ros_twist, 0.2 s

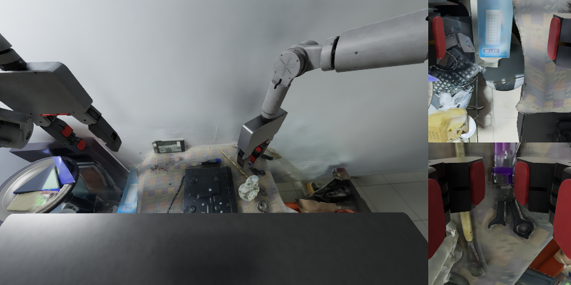R 483 -171 31, -1 1 -100, 58 -81 -1, 41. L 457 421 198, -1 -2 -100, 0 -100 2, 106. Base. Head 0 52. Camera 139 -1 637, 61 -1 -79, -1 -100 1

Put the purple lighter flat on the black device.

right_twist: {linear: {x: 0.002, y: 0.000, z: -0.016}, angular: {x: 0.00, y: 0.00, z: -0.01}}
right_gripper: {position: 0.045}
left_twist: {linear: {x: 0.000, y: 0.000, z: 0.000}, angular: {x: 0.00, y: 0.00, z: 0.00}}
left_gripper: {position: 0.106}
cmd_vel: {linear: {x: 0.000, y: 0.000}, angular: {z: 0.00}}
head: {pan: 0.00, tilt: 0.00}
